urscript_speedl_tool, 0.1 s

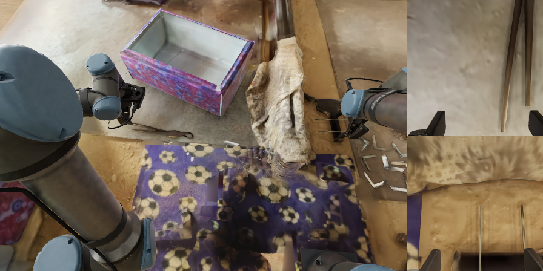R 490 747 403, -26 97 1, 5 0 100, 87. L -333 763 491, 1 100 4, -19 4 -98, 88. Camera 806, -4 89 45, 100 4 0

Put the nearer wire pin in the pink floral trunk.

speedl(in_tool([0.003, -0.001, 0.028, 0.00, 0.00, 0.00]), a=5) # right
rq_move(116) # right
speedl(in_tool([0.001, 0.002, 0.027, 0.00, 0.00, 0.00]), a=5) # left
rq_move(82) # left
